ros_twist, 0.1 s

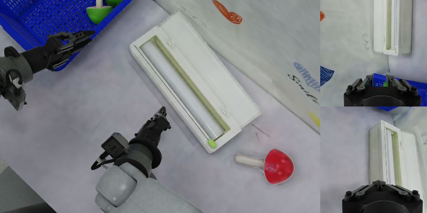R 474 -67 83, 63 23 -74, 78 -15 61, 1. L 469 160 188, 85 -16 -50, -49 8 -87, 31. Camera 352 -167 1074, 12 11 -99, 67 -74 0

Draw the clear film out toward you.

right_twist: {linear: {x: -0.004, y: -0.002, z: 0.009}, angular: {x: 0.00, y: 0.00, z: 0.00}}
right_gripper: {position: 0.014}
left_twist: {linear: {x: 0.000, y: 0.000, z: 0.000}, angular: {x: 0.00, y: 0.00, z: 0.00}}
left_gripper: {position: 0.030}
